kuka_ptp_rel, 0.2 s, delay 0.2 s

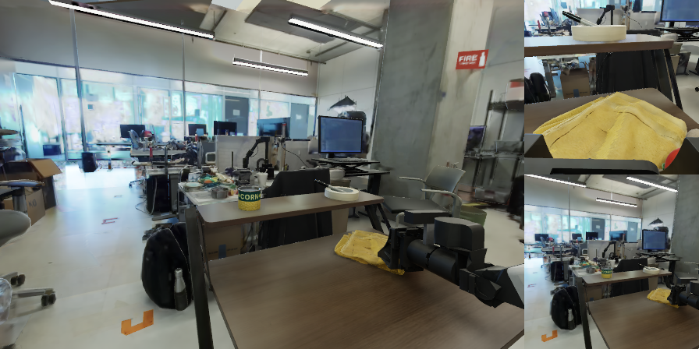R joints -4 189 154 27 9 2, 745 -82 26, 96 -23 -14, -23 -97 -1, 44. Camera 361 471 342, 90 -40 -18, -40 -92 3

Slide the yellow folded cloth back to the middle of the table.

PTP_REL {A1 0.94, A2 -0.17, A3 -0.07, A4 -0.36, A5 4.67, A6 0.52}
GRIP(43.7)
